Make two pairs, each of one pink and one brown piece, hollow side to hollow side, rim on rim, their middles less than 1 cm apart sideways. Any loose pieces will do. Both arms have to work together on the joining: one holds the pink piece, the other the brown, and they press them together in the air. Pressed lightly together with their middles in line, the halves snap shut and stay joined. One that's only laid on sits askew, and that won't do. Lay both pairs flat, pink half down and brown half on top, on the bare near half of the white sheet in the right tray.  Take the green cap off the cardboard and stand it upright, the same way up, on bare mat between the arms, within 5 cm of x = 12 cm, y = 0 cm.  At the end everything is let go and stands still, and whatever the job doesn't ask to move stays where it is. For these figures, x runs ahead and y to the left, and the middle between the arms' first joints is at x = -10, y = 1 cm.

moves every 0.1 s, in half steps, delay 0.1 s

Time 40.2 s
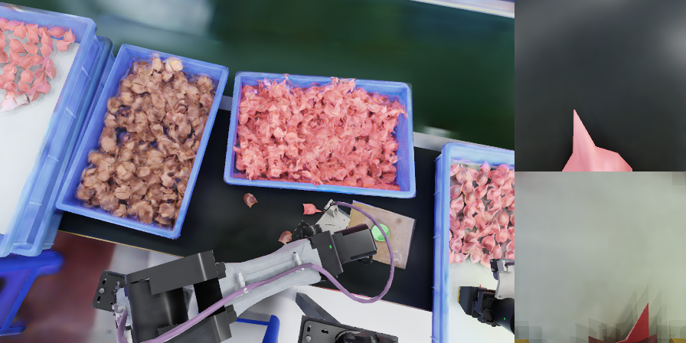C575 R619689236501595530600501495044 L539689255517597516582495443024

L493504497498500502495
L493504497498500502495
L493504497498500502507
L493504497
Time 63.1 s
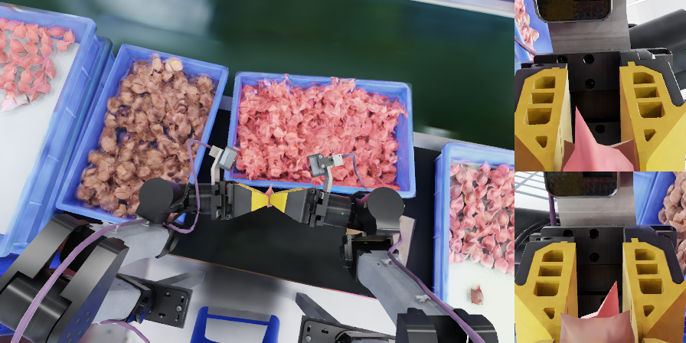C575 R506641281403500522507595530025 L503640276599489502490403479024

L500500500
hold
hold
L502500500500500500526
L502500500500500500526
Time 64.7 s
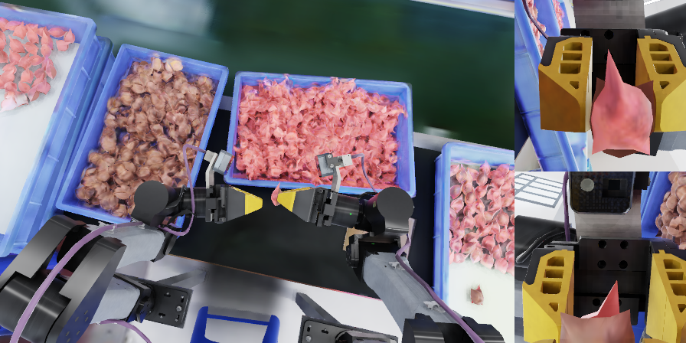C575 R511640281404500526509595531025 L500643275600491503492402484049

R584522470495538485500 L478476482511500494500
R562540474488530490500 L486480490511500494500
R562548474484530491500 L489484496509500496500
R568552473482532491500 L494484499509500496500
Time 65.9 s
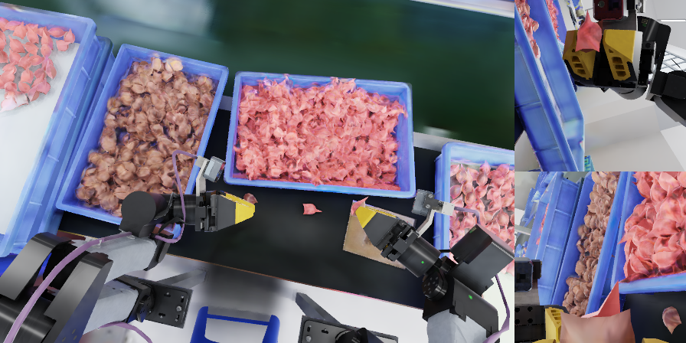C575 R549640275433520572546587519025 L497640271599490502490402480049

R558534449476512478500
R550532450476510480500 L500496500
R544534441474504478500
R541536433471500477500 L500496500
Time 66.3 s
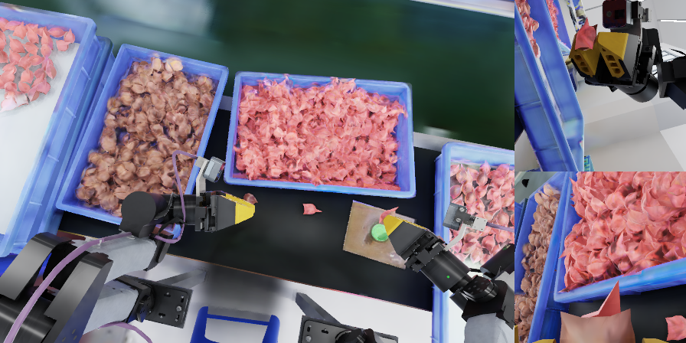C575 R561642271446534577561579508025 L497640271599490502490402481049

R537532438472498481500
R536532432470494481500
R536534428468490482500
R532530433471490485500
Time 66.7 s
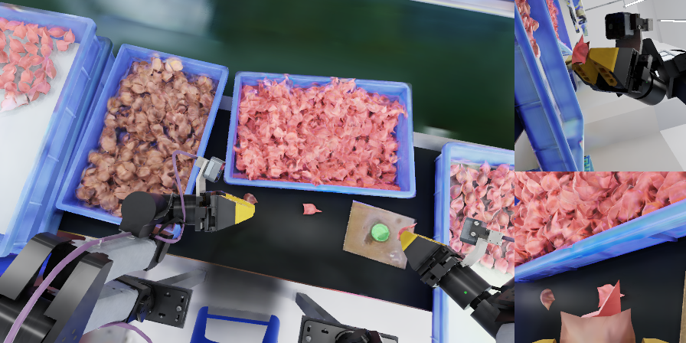C575 R570646264455551573574568498025 L497640271599490502490402481049

R532532431471488485500
R532532429469484485500 L500496500
R528528434472486489500
R532530431469484487500
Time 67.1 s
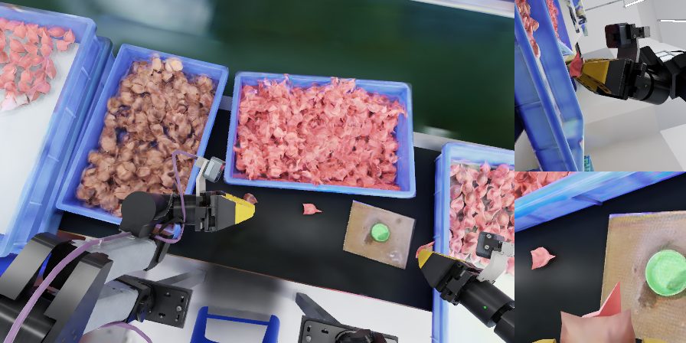C575 R579651256463566565584554493025 L497640271599490502490402481049

R531530427469484487500
R528528434472484491500
R530528431470484491500
R532530429470482491500
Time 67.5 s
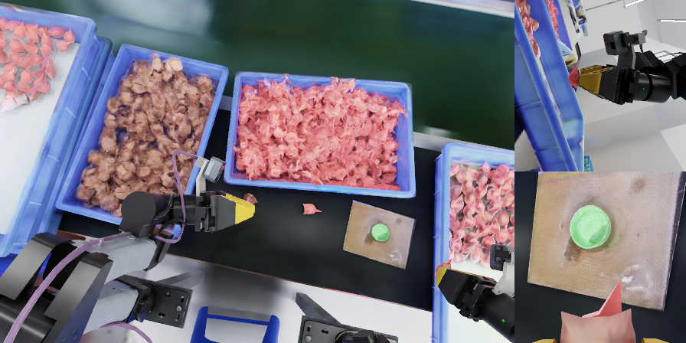C575 R588655248470579554591540491025 L497640271599490502490402481049

R526528434472484493500
R530530431472482493500
R536532430470482491500
R537528436474484491500
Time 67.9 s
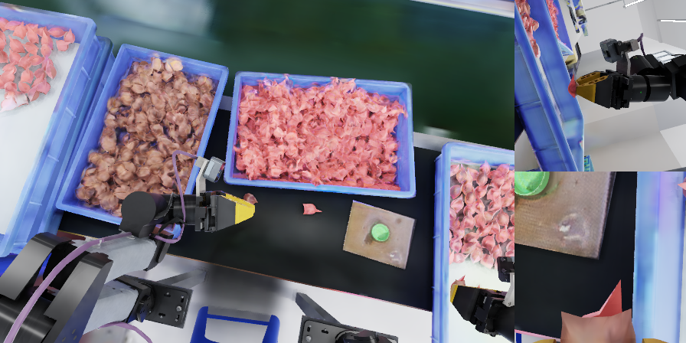C575 R595659240476588542596529493025 L497640271599490502490402481049

R543530433473482489500
R548532430473480487500
R545532437473482489500
R549536434473482487500
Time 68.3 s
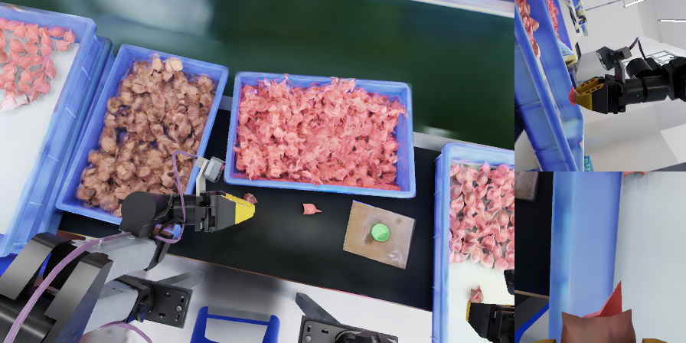C575 R603663231483594529598518498025 L497640271599490502490402481049

R551538434473482487500
R548536438475484488500
R548550438473482489500
R548560440473482489500
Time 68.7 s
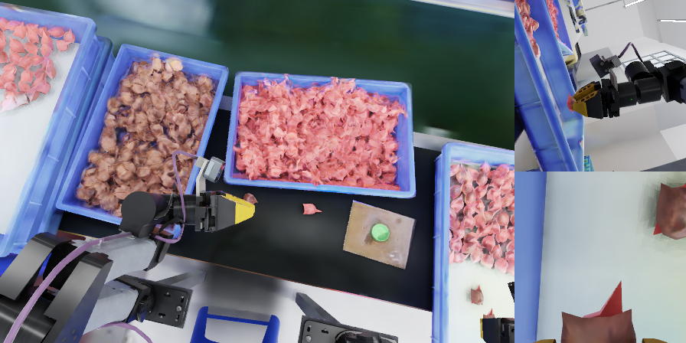C575 R610667223492598517600508503025 L497640271599490502490402481049

R535558449479484494500
R515572461479486498500
R497580470480488502500
R484580479483490505500
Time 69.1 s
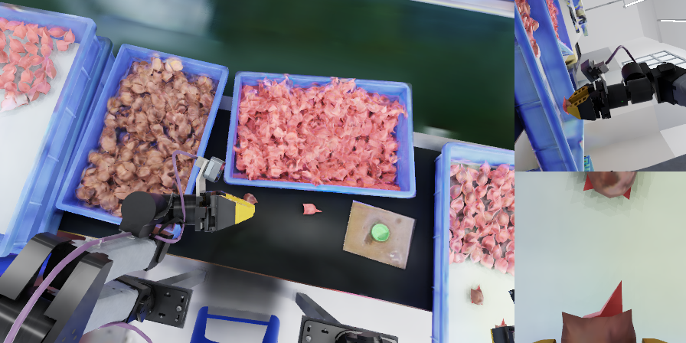C575 R618673217501600508599498510025 L497640271599490502490402481049

R485574483487492508500
R486566488491494508500
R482562491494496509500
R476556490494498511500
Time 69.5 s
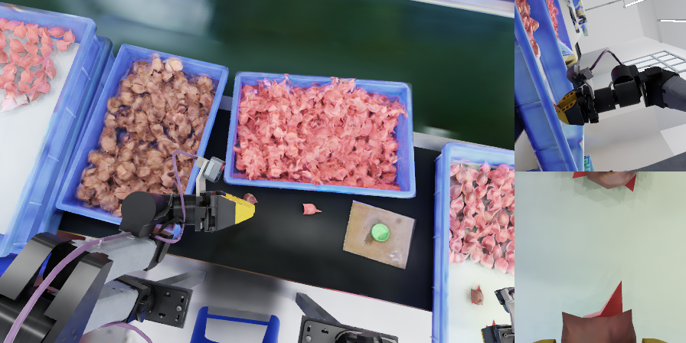C575 R619681216503600504599496512025 L497640271599490502490402481049

R476552492496498513500
R474550493496498513500
R472550493497498515500
R468550492497498515500
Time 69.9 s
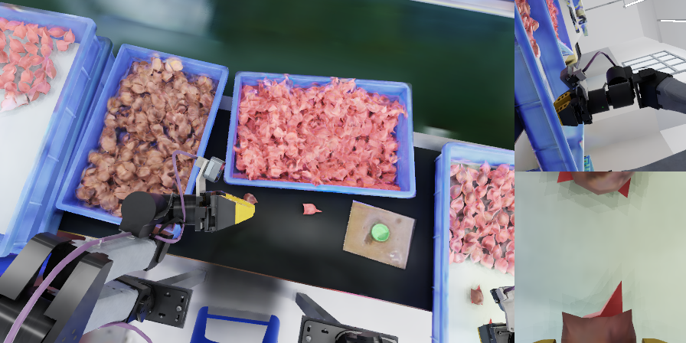C575 R620684216505600504599495513025 L497640271599490502490402481049

R468548492497498515500
R466546492495498517500
R468540492495498517500
R466536492497498517500
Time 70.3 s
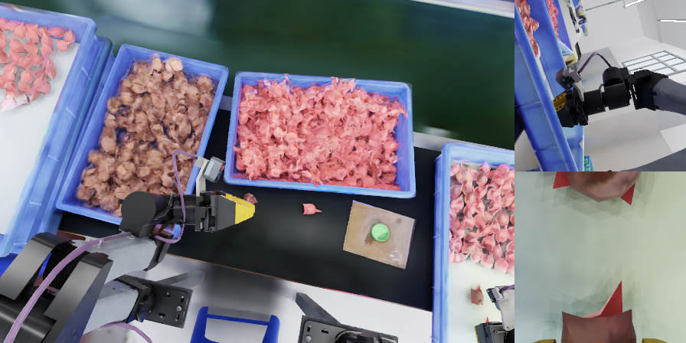C575 R620687216505600504599495513025 L497640271599490502490402481049

R466532492497498515520
R466532492497498515520
R466532490495498515512
R470526491497498515500
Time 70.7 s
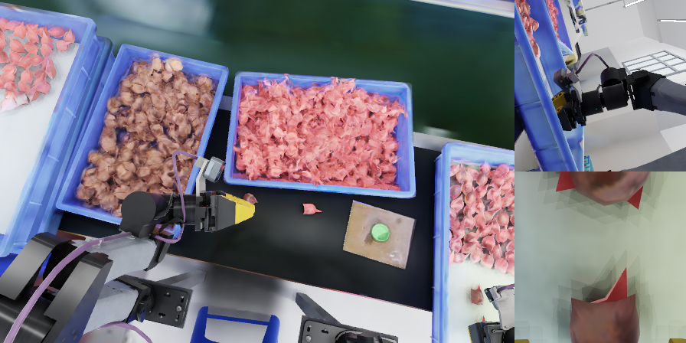C575 R619688216503600503599496513043 L497640271599490502490402481049

R480516493498500511500
R487506496
R489502498
R491502498
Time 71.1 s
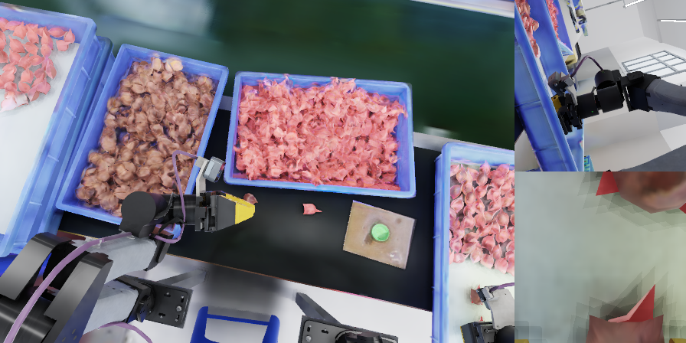C575 R617691215499600502599500514044 L497640271599490502490402481049

R493500497
R494500499
R494500499
R494500499
R494500499
R496500501
hold
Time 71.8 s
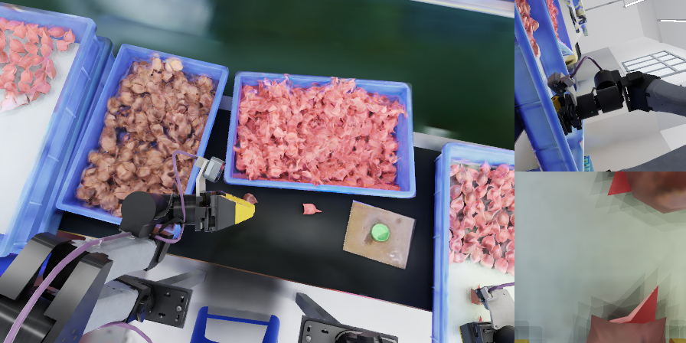C575 R616691215498600502599501514044 L497640271599490502490402481049

hold
hold
hold
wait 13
R502488500500500498515 L494496503
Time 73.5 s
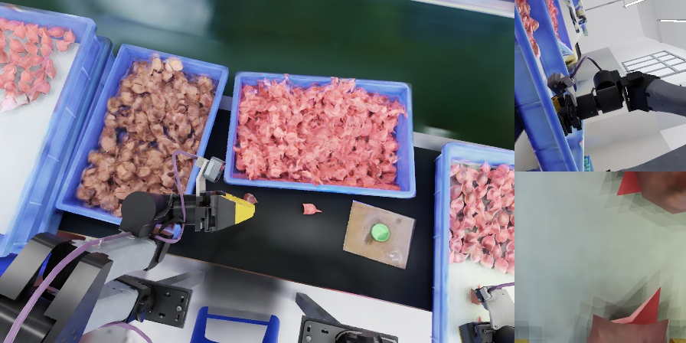C575 R616691215498600502599502514044 L497640271599490502490402481049

R502478500500500498515 L491496504
R502454500500494498508 L477496510496492501500
R506430499499490494500 L468494514488484502500
R511410502498484490500 L457496518478472504500
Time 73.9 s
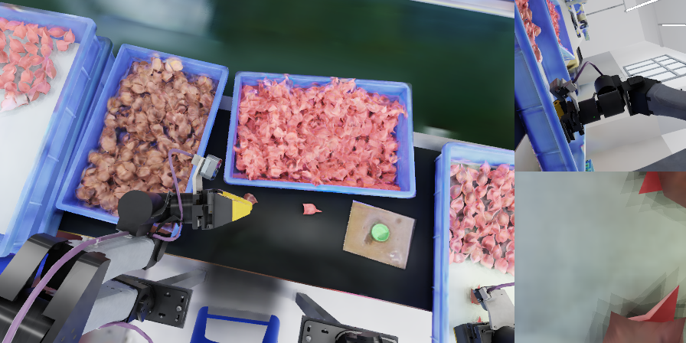C575 R614690215495600502599505514058 L494639273599489505490403479049

R509400502498478488500 L449512520461466509500
R487414519499472492500 L446540526437460514500
R468434536499468494500 L446570540414456518500
R452454550498466498500 L446594547397452517500
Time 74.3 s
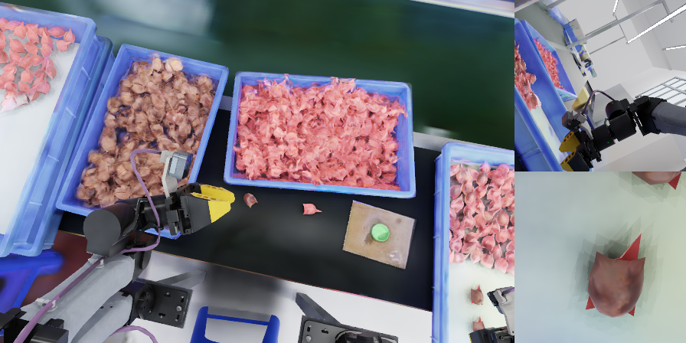C575 R615679216498600501597501522058 L486627272597482517490408463049

R449466554498466498500 L440606552389448516500
R442478551498468500500 L429604554387442517500
R438488548498468500500 L420598553387436517500
R440490548500468500500 L413594555385432517500
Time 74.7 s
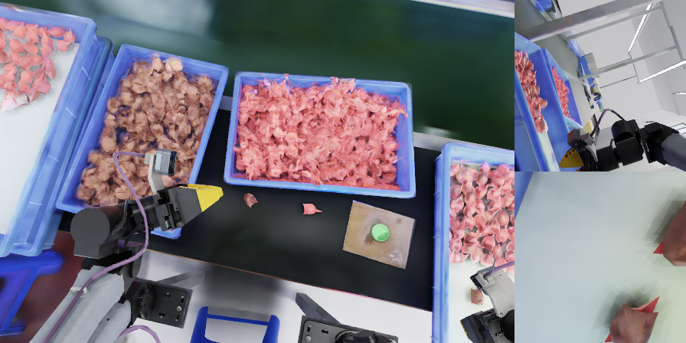C575 R608675224498600500592502539058 L482627277594487532495403477049

R442488549500470500500 L405588556386426519500
R446488549500470498500 L402586551386422519500
R444490549502470500500 L401590545384420520500
R440492548502472502500 L409594533384422520500
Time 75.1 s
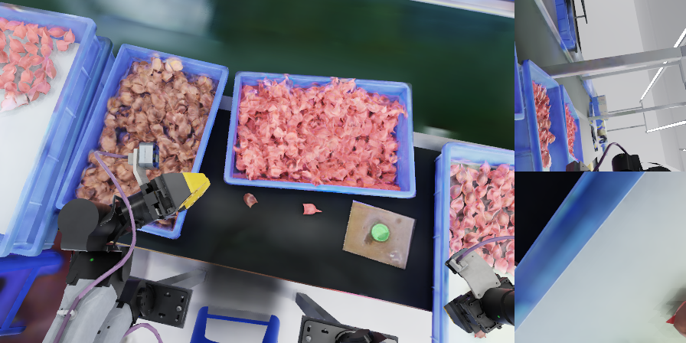C575 R599674232498600499583502555058 L476626284587495549499400492049

R442490549502474500500 L417598522386424519500
R442490551504474499500 L430600509395436517500
R440492552504474499500 L442604496405448516500
R442494549504476499500 L455608486415460512500
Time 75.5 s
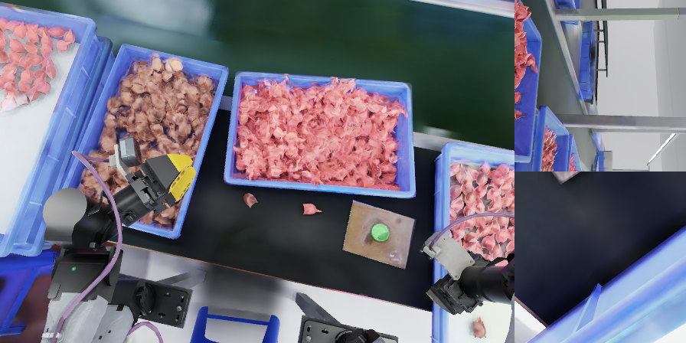C575 R591673240498600498572503569058 L470625290574507566501400509049

R442496549504476501500 L470610479424474508500
R444498549504476501500 L481610475432484505500
R444502549504476501500 L487598474440490503500
R444508551504476501500 L491588473445492502500
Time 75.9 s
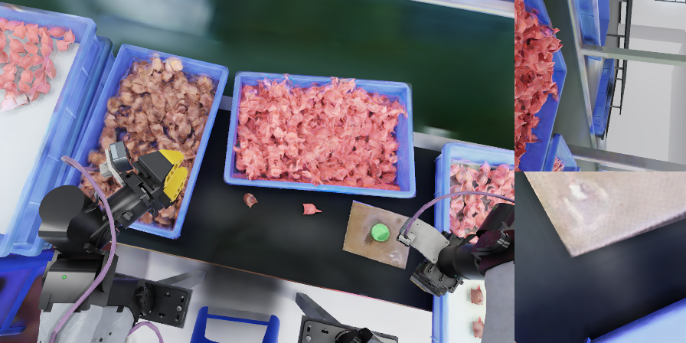C575 R583674248498600497560503580058 L466628292566517573502402521049

R447514555504476501500 L493582473450494503500
R466512539504486501500 L495578472452496503500
R473516540506490501500 L497572472456498502500
R478514545510490500500 L499566472460500501500
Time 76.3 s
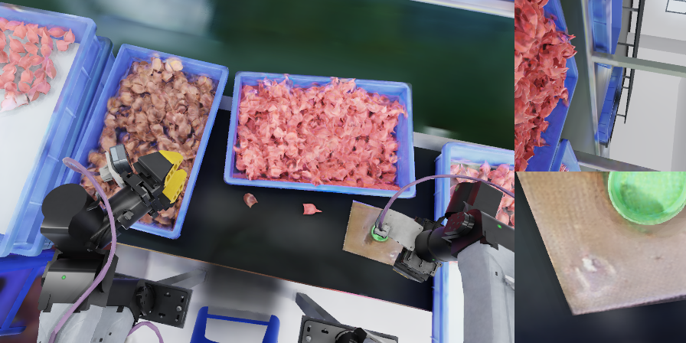C575 R575675253497600495548506588058 L466630292564522574502404527049

R477516549510488500500 L499558474464500501500
R481510542510492500500 L500552476467500500500
R487508539512494500500 L500544478474500501500
R489506539514494499500 L501538482478500500500
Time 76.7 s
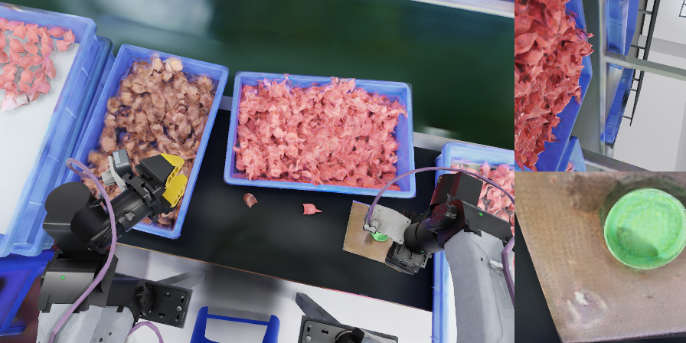C575 R571677256497600493542507591058 L465634292563528572502406534049

R487506539512492500500 L501532484482500499500
R487508537512492500500 L502526487486502501500
R486508535510492500500 L502518489490502500500
R492504532512496500500 L501512494494502499500
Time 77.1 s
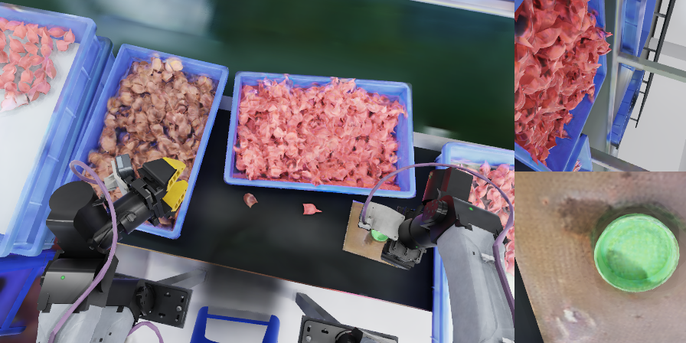C575 R569679258497600494538507592058 L465637291563533570502409541049

R492504532510492500500 L502504498
R490504534512490500500 L502502498
R492504532510490500500 L502500500
R495500529512494500500
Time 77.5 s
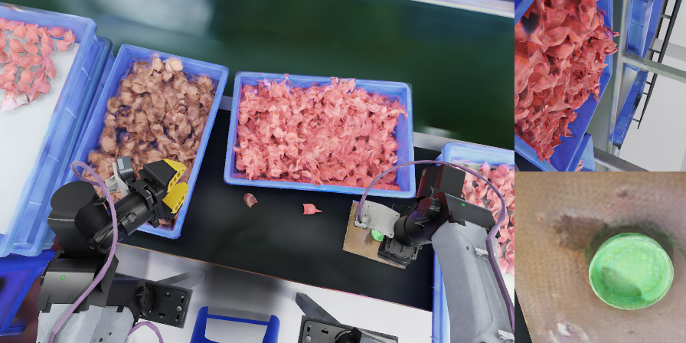C575 R568680259498600494535507593058 L465638290563534570502410543049

R499498527512496500500
R500496524512496500500
R500496524512496500500
R498496525512496500500
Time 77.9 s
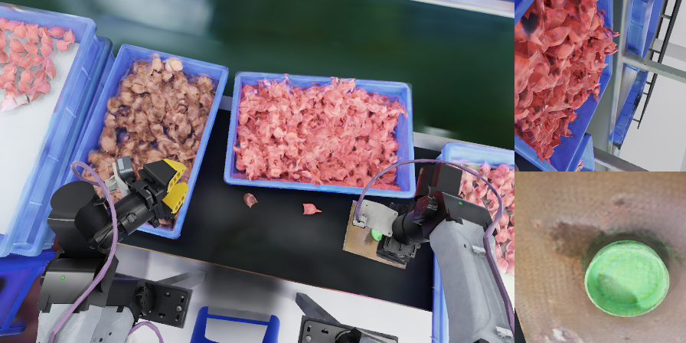C575 R568680260498600494534506594058 L465638290563534570502410543049

R498496521510496500500
R497496517508496501500
R498496511
R499496506
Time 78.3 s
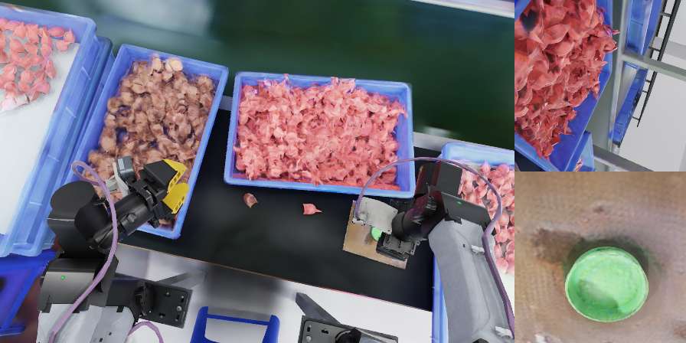C575 R568680262498600497533503594058 L465638290564534569502410543049

R498496502
hold
hold
hold
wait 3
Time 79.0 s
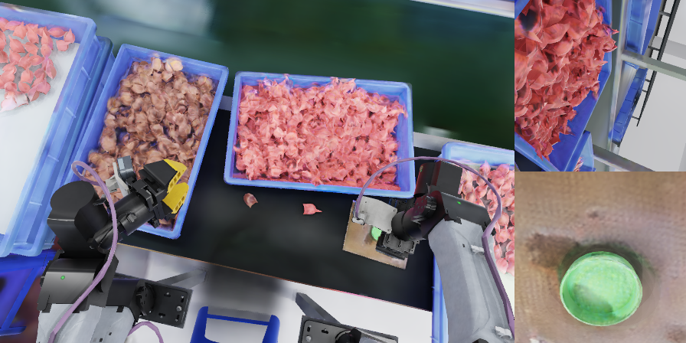C575 R568680262498600498532502595058 L465638290564534569502409543049

hold
hold
hold
hold
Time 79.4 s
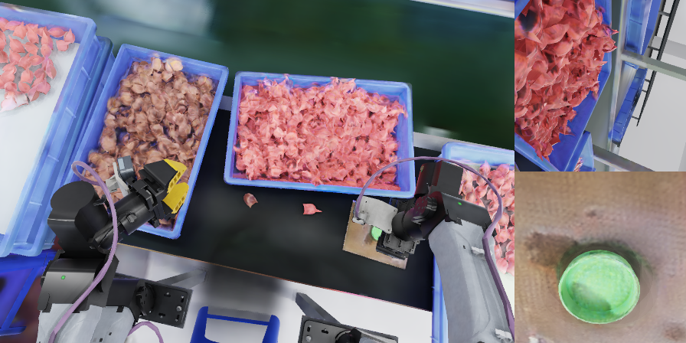C575 R568680263498600499532501595058 L465638290564534569502409542049

hold
R502510498
R502518500
R502534500
R502548498
R501550492
R501552492494500503500
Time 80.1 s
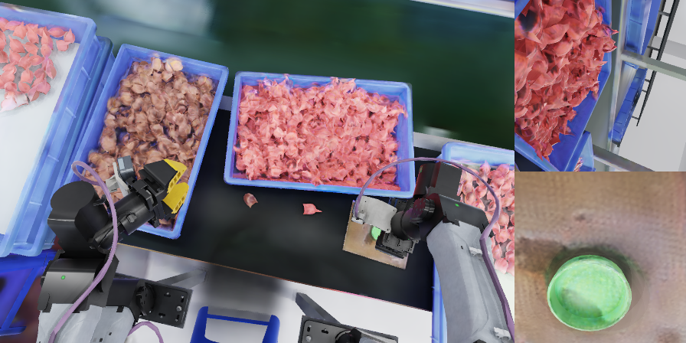C575 R568682263499600501532499595058 L465638290564534569502409542049

R501548494494502503500
R501548494494502503500
R501544492494502503500
R500544490494502503500
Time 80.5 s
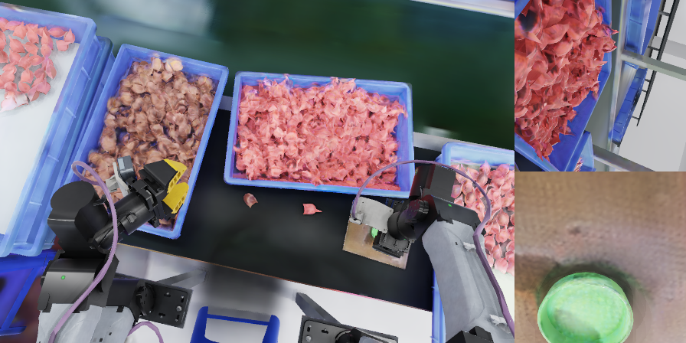C575 R568686264499600502532499595058 L465638290564534569502409542049

R500542488494502503500
R500544488492502503500
R498538488492500503500
R498532488492500503500
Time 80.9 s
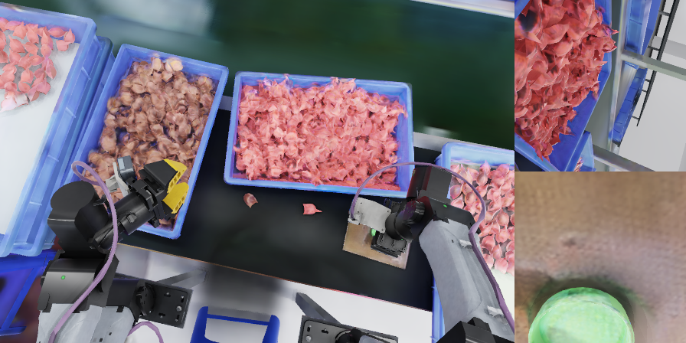C575 R568689264499600502532499595058 L465638290564534569502409542049

R497528486492500503500
R499526484492502503495
R497526484492502503495
R497526482492502503494
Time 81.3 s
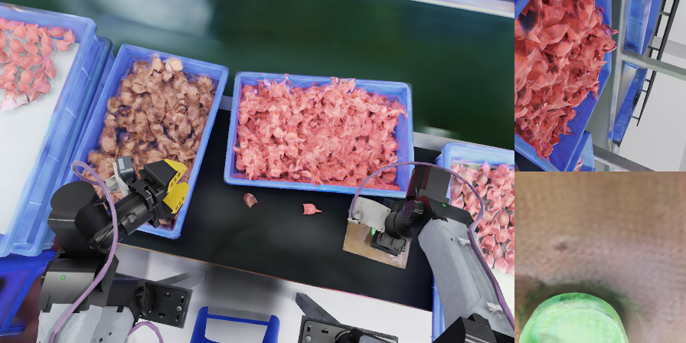C575 R569689264499600502532498595055 L465638290564534569502409542049

R497522486492500503494
R499512492496500501494
R502504498498500500494
R502500500500500500494
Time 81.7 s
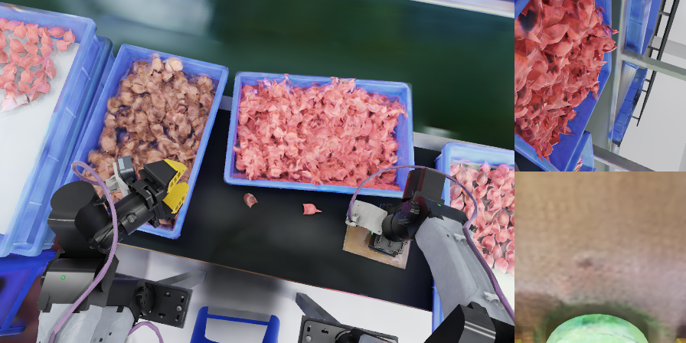C575 R568692263498600499532502595047 L465638290564534569502409542049

R502500500500500500494
R502500498500500500494
R500500498500502500494
R500500498500502500494
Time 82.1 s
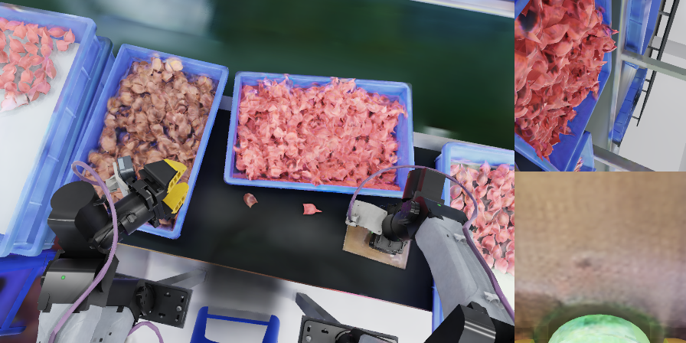C575 R568692263498600499532502595039 L465638290564534569502409542049

R500500498500502500494
R500500498500502500495
R500500498500502500507
hold
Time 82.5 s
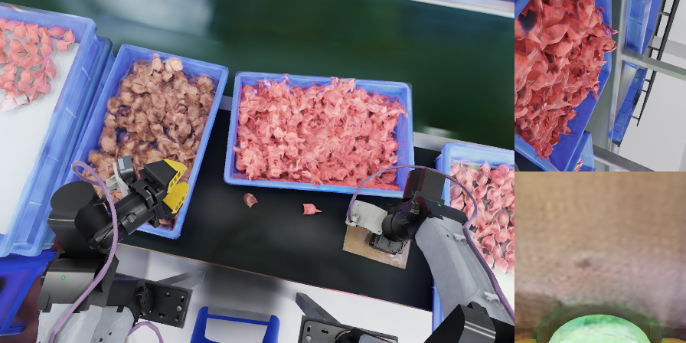C575 R568692263498600499532502595038 L465638290564534569502409542049

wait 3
R500490498
R500480498
R494456499
R486434501
R466426504
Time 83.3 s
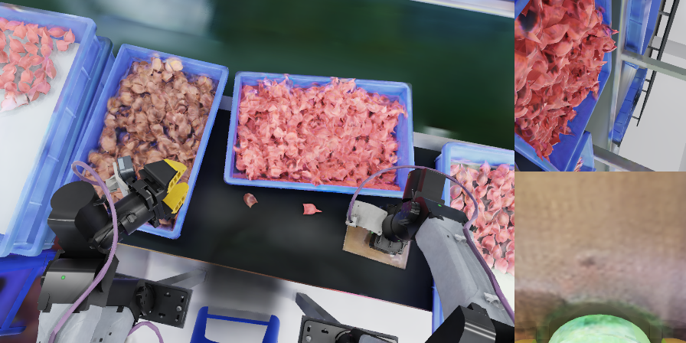C575 R568691262498600498532502595038 L465638290564534569502409542049

R451426511
R431442511
R424456506
R424466508
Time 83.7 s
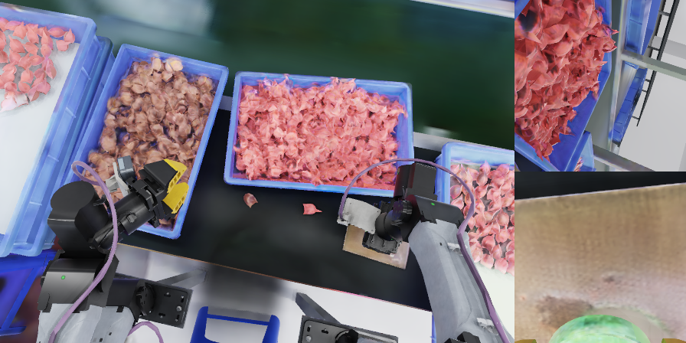C575 R560685263498600499530502595038 L465638290564534569502409542049

R425472510
R425474512502506500500
R425476512502506500500
R425478512502508500500
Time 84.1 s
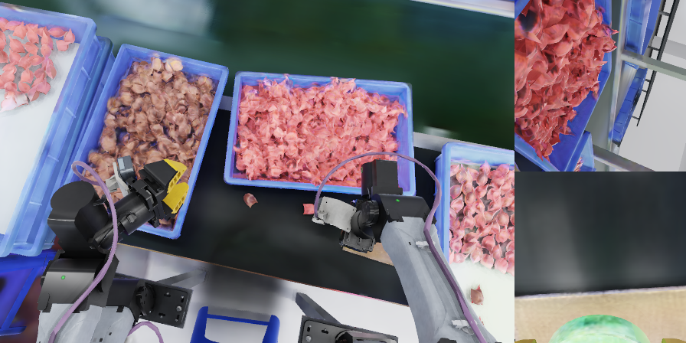C575 R548684263498600498529503596038 L465638290564534569502409542049

R425478514502508500500
R424480516502508500500
R424480518502508500500
R422484517500508500500
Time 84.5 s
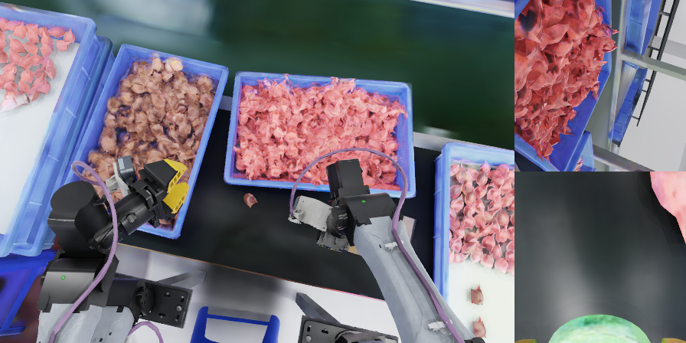C575 R536684264498600499529502596038 L465638290564534569502409542049

R421488515500508500500
R421488515500508500500
R422488517500508500500
R420488519502508500500
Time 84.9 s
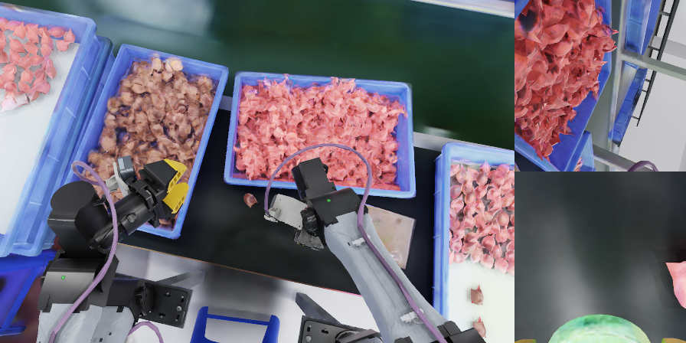C575 R524684265498600498530502595038 L465638290564534569502409542049

R418490517502506500500
R419496515
R422500517
R444498516502506500500
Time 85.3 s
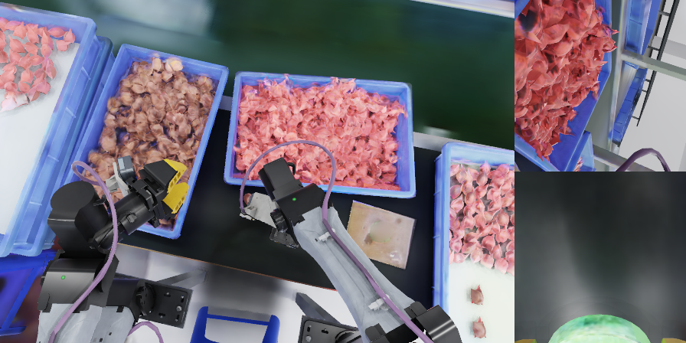C575 R513685266499600498530502595038 L465638290564534569502409542049

R453504519502506502500
R457510520504506501500
R455514523505504503500
R455510523507500505500
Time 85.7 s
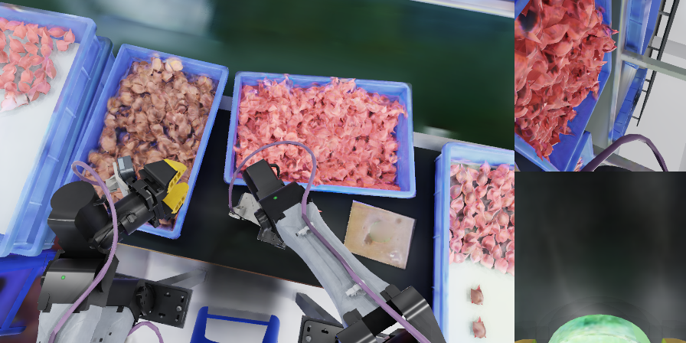C575 R508688265501600495532504595038 L465638290564534569502409542049

R462506525509500504500
R468504526509500504500
R472508525509500504500
R476510523509500502500
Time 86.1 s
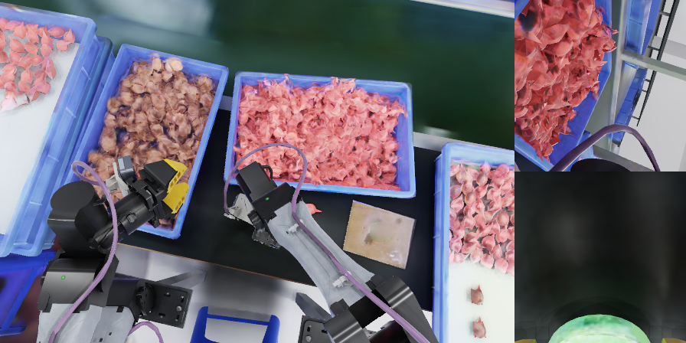C575 R506691266500600496533504594038 L465638290564534569502409542049

R477508520507500503500
R481510516
R482512512
R484508511504498501518
